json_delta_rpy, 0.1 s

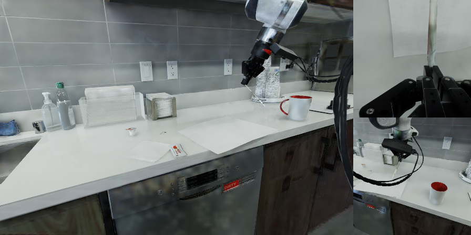R 631 -166 196, 32 25 -91, -19 96 20, 8. Camera 9 390 270, 90 -32 -28, -35 -94 -4

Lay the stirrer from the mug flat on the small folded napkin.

{"arm": {"position": {"x": -0.1, "y": 11.2, "z": -3.3}, "rotation": {"roll": -0.3, "pitch": 0.8, "yaw": -0.4}, "grip": 0.00}}
